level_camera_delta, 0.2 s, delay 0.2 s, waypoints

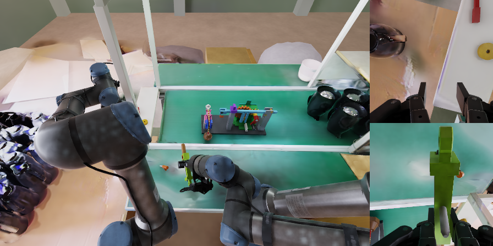R 3 739 395, -32 81 49, -95 -25 -20, 19. L -379 746 709, -3 99 11, 97 1 23, 40. Camera 914, -1 76 65, 100 1 0

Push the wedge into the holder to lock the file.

R501500500500500500481 L548575623500500500499
